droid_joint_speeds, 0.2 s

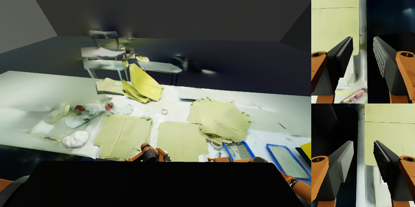R joints 101 -31 -135 -87 103 51 -90, 210 -343 127, 7 63 -78, 99 -11 1, 31. L joints -84 -104 152 -91 -5 77 37, 231 -97 126, -6 -49 -87, -99 13 0, 31. Torso joints 90. Base. Camera 54 -1 969, 69 1 -73, 1 -100 -1

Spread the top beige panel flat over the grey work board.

[-0.14, 0.22, 0.08, -0.19, 0.12, -0.02, 0.00, 0.56, 0.08, 0.12, 0.06, -0.38, 0.03, 0.24, -0.06, 0.56, 0.000, 0.000, 0.000, 0.00]
